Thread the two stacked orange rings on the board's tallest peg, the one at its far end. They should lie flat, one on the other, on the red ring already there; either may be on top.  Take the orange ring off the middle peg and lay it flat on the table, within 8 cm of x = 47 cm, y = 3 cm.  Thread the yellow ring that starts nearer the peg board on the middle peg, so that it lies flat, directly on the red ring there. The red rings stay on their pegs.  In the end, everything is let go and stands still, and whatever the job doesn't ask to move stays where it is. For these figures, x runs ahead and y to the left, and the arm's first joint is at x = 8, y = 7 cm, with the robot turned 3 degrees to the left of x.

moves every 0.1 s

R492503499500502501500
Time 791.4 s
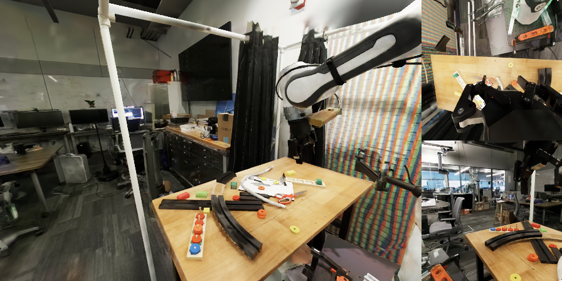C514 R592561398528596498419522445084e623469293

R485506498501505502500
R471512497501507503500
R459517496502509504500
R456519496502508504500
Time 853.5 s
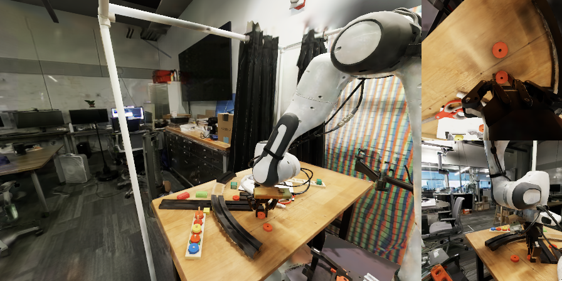C514 R555631411500600500400500505037e590477347

R500465499
R499447498
R483436497
R468432494
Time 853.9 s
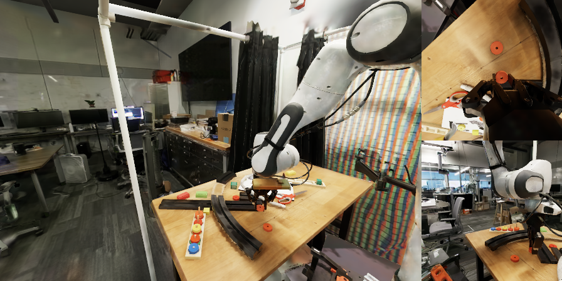C514 R554622412500600500400500505037e593474342

R456449492
R450468490
R450486491
R464497494
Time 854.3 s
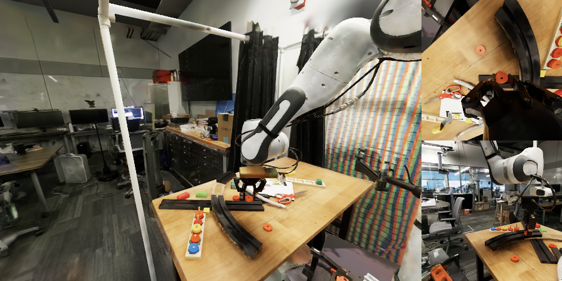C514 R538609410499600501400499505037e594471334

R463501497
R461503499
R454503499
R461504499
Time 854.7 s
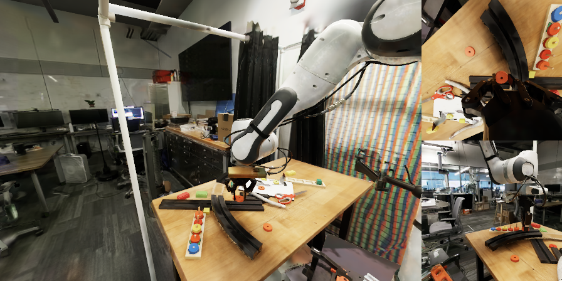C514 R528608409499600501400499505037e590472336

R458504499
R457504499
R452503499
R460503499
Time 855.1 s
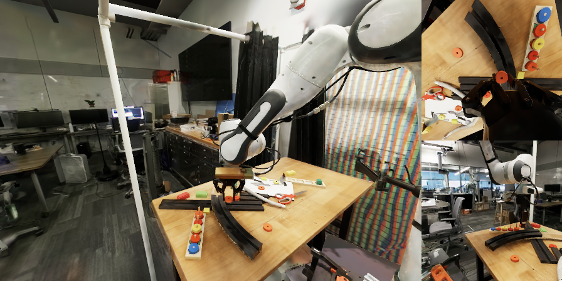C514 R516608409499600501400499505037e585475339

R458503499
R456504499
R451503499
R459503499
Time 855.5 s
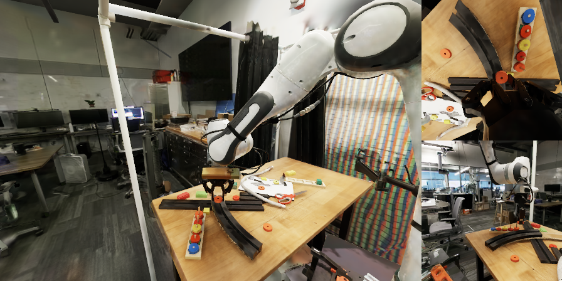C514 R504608408499600501400499505037e580478341

R459505499
R462506499
R463506500
R468506499
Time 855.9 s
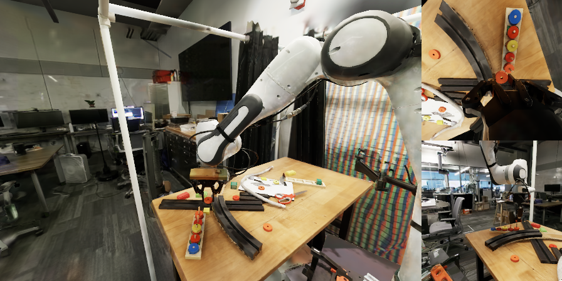C514 R494608408499600501400499505037e575481344

R473508499
R478510499
R482511499
R485510499
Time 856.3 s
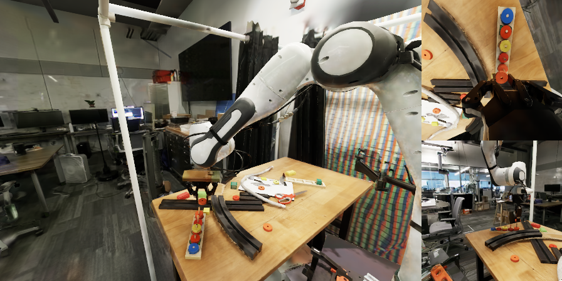C514 R488610408499600501400499505037e571484345

R486509498
R489507498
R491508498
R493510498
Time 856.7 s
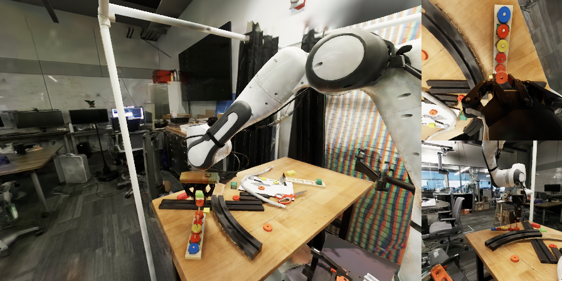C514 R486611408499600501400499505037e570486346

R494510497
R495509497
R495506498
R495504498
